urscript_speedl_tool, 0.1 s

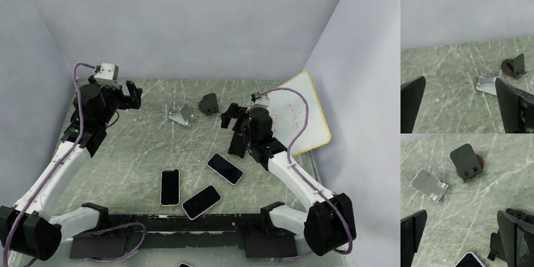R 160 745 532, -21 34 92, 94 34 9, 87. L -219 621 551, 23 11 97, 97 -9 -22, 87. Camera 954, 3 85 52, 100 -4 0

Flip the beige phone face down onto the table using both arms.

speedl(in_tool([-0.220, -0.161, -0.097, -0.16, -0.36, -0.07]), a=5) # right
rq_move(0) # right
speedl(in_tool([-0.098, 0.009, 0.014, -0.46, -0.07, -0.89]), a=5) # left
rq_move(0) # left
